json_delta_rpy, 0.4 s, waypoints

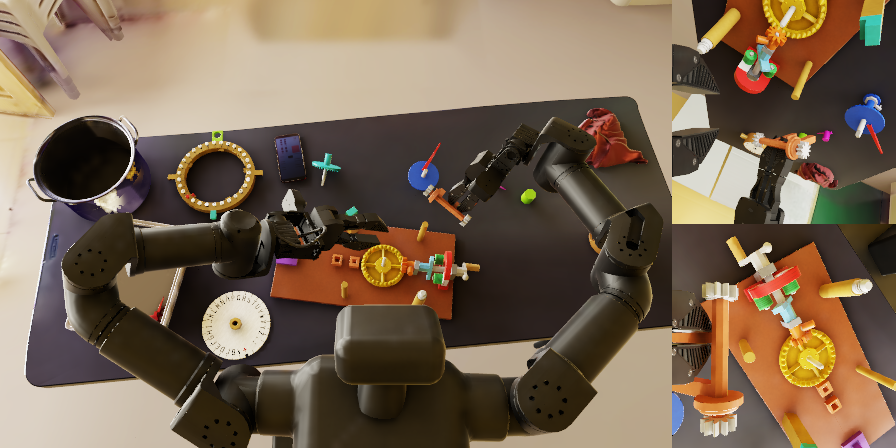R 490 -224 195, -14 32 -94, 63 76 16, 10. L 373 -18 300, 15 -80 -58, 45 -46 76, 33. Camera -47 52 1351, 39 2 -92, 1 -100 -2

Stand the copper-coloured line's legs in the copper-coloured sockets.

{"right": {"position": {"x": -71.6, "y": 77.3, "z": 53.3}, "rotation": {"roll": 9.1, "pitch": 20.3, "yaw": -6.8}, "grip": 0.00}, "left": {"position": {"x": 0.2, "y": 0.5, "z": -0.7}, "rotation": {"roll": 0.1, "pitch": 0.0, "yaw": 0.0}}}
